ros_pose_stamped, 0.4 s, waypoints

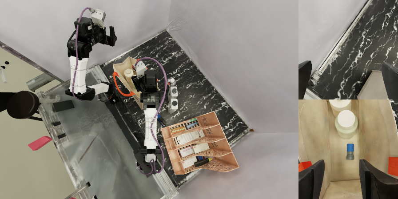R 218 132 319, 5 80 -60, 100 -6 1, 46. L 202 449 403, 75 50 -43, 56 -83 0, 91. Camera 91 -147 1044, 14 21 -97, 83 -55 0
right_pose: {position: {x: 0.2177, y: 0.1316, z: 0.3191}, orientation: {x: -0.650, y: -0.613, z: -0.329, w: 0.305}}
right_gripper: {position: 0.0461}
left_pose: {position: {x: 0.2021, y: 0.4490, z: 0.4029}, orientation: {x: -0.808, y: -0.247, z: -0.512, w: 0.154}}
left_gripper: {position: 0.0912}

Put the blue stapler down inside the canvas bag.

right_pose: {position: {x: 0.2228, y: -0.0047, z: 0.2914}, orientation: {x: -0.616, y: -0.673, z: -0.281, w: 0.298}}
right_gripper: {position: 0.0464}
left_pose: {position: {x: 0.2020, y: 0.4490, z: 0.4029}, orientation: {x: -0.808, y: -0.247, z: -0.513, w: 0.153}}
